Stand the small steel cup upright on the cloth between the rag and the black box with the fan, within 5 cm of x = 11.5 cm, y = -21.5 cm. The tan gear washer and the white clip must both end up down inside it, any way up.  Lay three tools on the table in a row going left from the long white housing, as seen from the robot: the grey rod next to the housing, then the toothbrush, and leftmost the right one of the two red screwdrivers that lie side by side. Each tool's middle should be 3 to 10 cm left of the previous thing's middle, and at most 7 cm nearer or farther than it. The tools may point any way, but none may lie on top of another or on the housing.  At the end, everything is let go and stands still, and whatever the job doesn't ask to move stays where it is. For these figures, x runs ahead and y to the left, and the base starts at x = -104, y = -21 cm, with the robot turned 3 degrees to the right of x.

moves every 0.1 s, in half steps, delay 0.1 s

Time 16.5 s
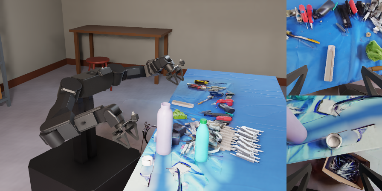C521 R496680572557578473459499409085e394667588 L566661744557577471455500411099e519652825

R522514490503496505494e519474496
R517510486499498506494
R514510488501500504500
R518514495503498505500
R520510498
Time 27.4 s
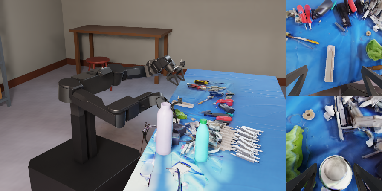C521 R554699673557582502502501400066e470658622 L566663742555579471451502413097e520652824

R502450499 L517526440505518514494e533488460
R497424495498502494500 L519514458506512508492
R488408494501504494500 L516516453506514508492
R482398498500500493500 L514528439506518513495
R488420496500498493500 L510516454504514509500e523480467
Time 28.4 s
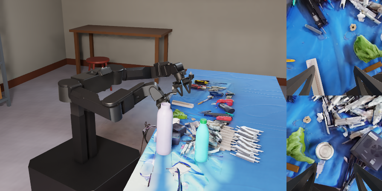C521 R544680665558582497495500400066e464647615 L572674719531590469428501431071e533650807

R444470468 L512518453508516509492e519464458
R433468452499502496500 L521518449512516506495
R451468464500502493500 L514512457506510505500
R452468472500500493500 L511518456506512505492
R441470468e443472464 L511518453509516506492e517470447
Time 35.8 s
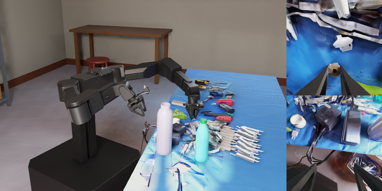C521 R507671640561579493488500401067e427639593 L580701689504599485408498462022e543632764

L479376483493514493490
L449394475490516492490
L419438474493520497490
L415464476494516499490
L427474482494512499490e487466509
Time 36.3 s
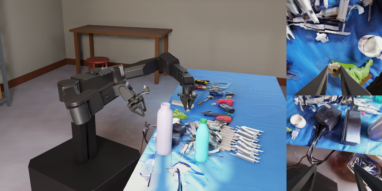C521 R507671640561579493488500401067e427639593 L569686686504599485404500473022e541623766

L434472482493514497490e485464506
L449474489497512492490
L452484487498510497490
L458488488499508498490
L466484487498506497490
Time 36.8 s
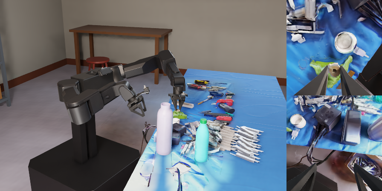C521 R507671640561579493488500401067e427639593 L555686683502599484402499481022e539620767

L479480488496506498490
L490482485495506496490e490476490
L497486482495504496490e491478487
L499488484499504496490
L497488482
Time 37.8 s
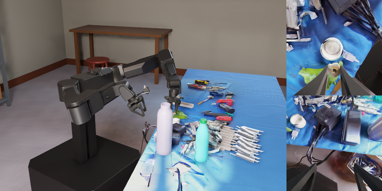C521 R507671640561579493488500401067e427639593 L549688679501599484401499487022e539618762

L507488495
L507488495
L507488495
L504488495
L502490496
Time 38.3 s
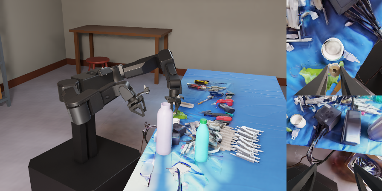C521 R507671640561579493488500401067e427639593 L550688678501599484401499486022e539618762

L502492496
L501492497
L501494497
L501494497
hold
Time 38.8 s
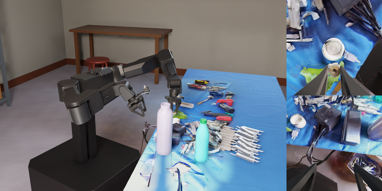C521 R507671640561579493488500401067e427639593 L550687678502599483401499486022e539618761

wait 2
L503508486
L506518474
L503532473
L502540482
L502540492
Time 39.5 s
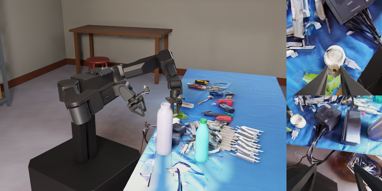C521 R507671640561579493488500401067e427639593 L551688674504598482401501486022e539618758

L503534493
L501528497
L498530501
L498532504
L497534507e510528500
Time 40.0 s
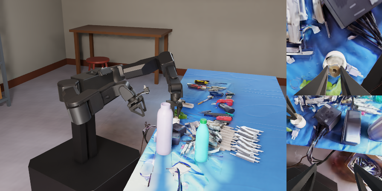C521 R507671640561579493488500401067e427639593 L552692671503598481401501486022e540620755

L497536507e510528500
L493528505
L497516507
L499510506
L499510506
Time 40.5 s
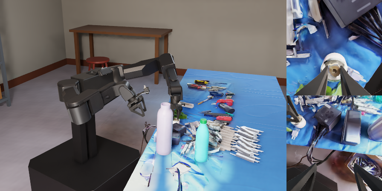C521 R507671640561579493488500401067e427639593 L552695672503598482401501486022e541623754

L499510506
L499510506
L499510506
L498510504
L498506501
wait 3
L499502503500502500514
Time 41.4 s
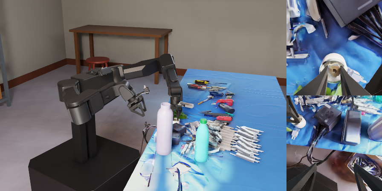C521 R507671640561579493488500401067e427639593 L551696672502598483401500486022e541624754

L501502502500500500507
L501500502500500500505
L501500502
hold
hold
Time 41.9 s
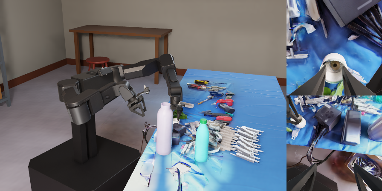C521 R507671640561579493488500401067e427639593 L551697672502598483401500487029e541623754

L501478502
L501454502
L529428507497502499505
L561410511495504496505
L589432519495496496513
L594462523496492498511
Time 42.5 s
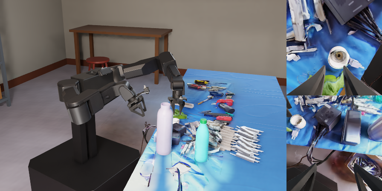C521 R507671640561579493488500401067e427639593 L556686674501599484400499492034e540621757

L586478523497494499507
L559488515
L556498515499496498510
L555504516500500500510e498500487
L561504514499496498506e499500481
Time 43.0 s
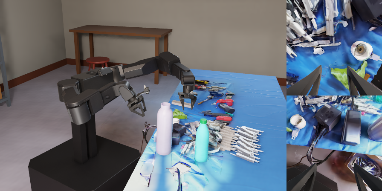C521 R507671640561579493488500401067e427639593 L571682678501598482400499493048e540621758

L555504516502494496500
L537500504
L519514496
L509524492
L499528491
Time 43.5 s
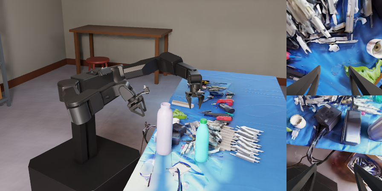C521 R507671640561579493488500401067e427639593 L581682681502598480401500489051e540622757

L502524492
L502522492
L502522492
L500524493
L500516493
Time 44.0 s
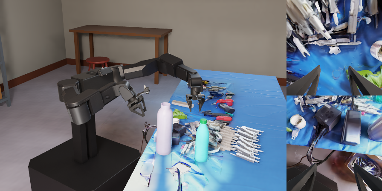C521 R507671640561579493488500401067e427639593 L581686681502598480401500489051e541624756

L498510494
L498506494
L498506494
L498506494
L498506494
L497504495
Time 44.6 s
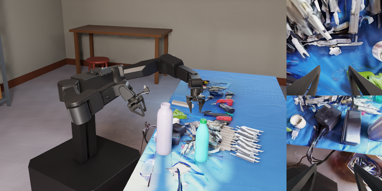C521 R507671640561579493488500401067e427639593 L581688681502598481401500490051e541624755

hold
hold
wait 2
L500516493500502500500
L499532488
L499546488
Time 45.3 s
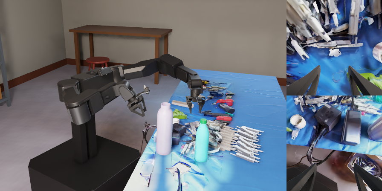C521 R507671640561579493488500401067e427639593 L581689679503598481400501491051e541625753

L498548494
L501538497
L501528497
L499520498
L500520500
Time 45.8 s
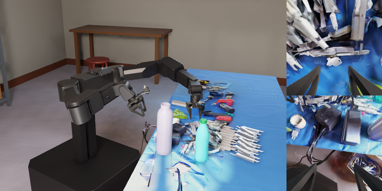C521 R507671640561579493488500401067e427639593 L581697678502598482400501491051e542629751

L500520500
L498522501
L498522501
L498522501e506522501
L497516499e506520501
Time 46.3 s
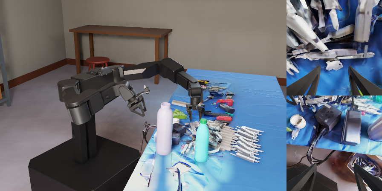C521 R507671640561579493488500401067e427639593 L582700678503598482400501491051e543630750

L494508495
hold
hold
hold
hold
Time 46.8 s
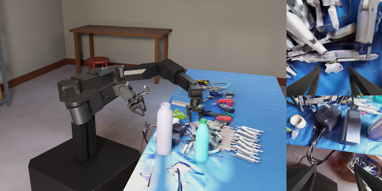C521 R507671640561579493488500401067e427639593 L581702678502598483400501491051e543632750

hold
L500500500499500503495
L500500500499500503495
L503500501500498500491
L504500502500500500491
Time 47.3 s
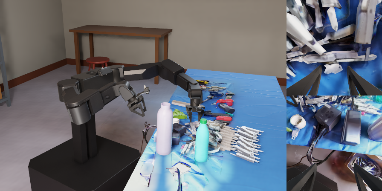C521 R507671640561579493488500401067e427639593 L581702677501598482400500491045e543632750

L500500500500502500491
L501500502500500500491
L501500502500498500491
L500500500500500500491
L497500499500502500491
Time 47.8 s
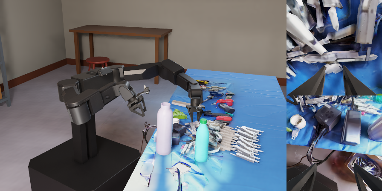C521 R507671640561579493488500401067e427639593 L581702677501598482400500491031e543632750

L500500500500500500495
L500500500500500500495
L500478500500500500495
L500454500500500500505
L495414496
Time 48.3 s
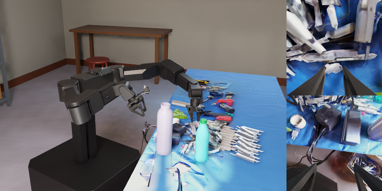C521 R507671640561579493488500401067e427639593 L581701678500599484400499491031e543631751

L492380491
L468402488495500496500
L440446490
L417482496500506500500
L413496497501508502500
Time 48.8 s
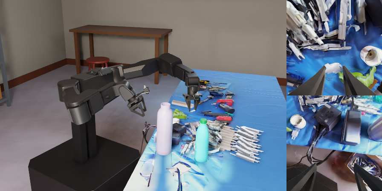C521 R507671640561579493488500401067e427639593 L574684676502598482401500488031e540622754

L416492495500506500500
L419496495e489470515
L443498503e490476510
L460514506503506498500
L468526503
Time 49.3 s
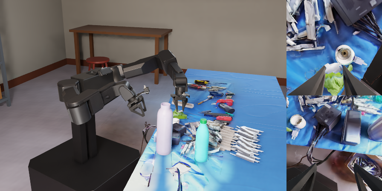C521 R507671640561579493488500401067e427639593 L558683674501598482400500491031e539618757

L463534503
L468530503
L481524504
L489528505
L496530505
